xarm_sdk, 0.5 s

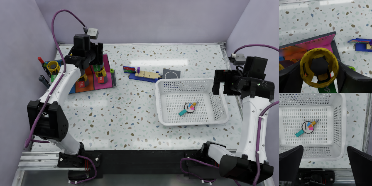R 246 -353 264, 63 0 -78, 0 -100 0, 84. L 459 233 224, 80 -10 -59, -11 -99 1, 56. Camera -165 19 967, 49 -1 -87, -1 -100 0
right.set_servo_cartesian([246.5, -352.7, 263.7, -180.0, -38.9, -0.1])
right.set_gripper_position(838)
left.set_servo_cartesian([458.5, 232.9, 224.1, 179.3, -54.0, -6.0])
left.set_gripper_position(556)

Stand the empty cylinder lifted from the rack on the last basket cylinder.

right.set_servo_cartesian([247.5, -351.7, 265.6, -179.9, -39.7, 0.3])
right.set_gripper_position(850)
left.set_gripper_position(422)
